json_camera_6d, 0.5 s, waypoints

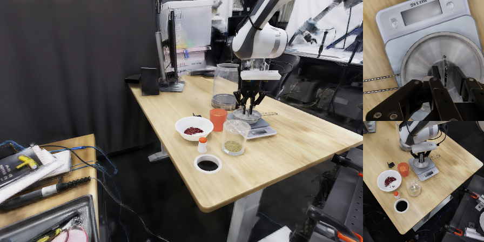R 291 -43 783, 1 95 32, -100 -2 8, 24. Camera 418, -2 -87 -49
{"arm": {"position": [0.291, -0.043, 0.783], "rotation": [-0.080, 0.321, -0.944, -0.997, -0.017, 0.079], "gripper": 0.024}}

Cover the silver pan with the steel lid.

{"arm": {"position": [0.291, -0.049, 0.782], "rotation": [-0.080, 0.322, -0.943, -0.997, -0.023, 0.076], "gripper": 0.025}}
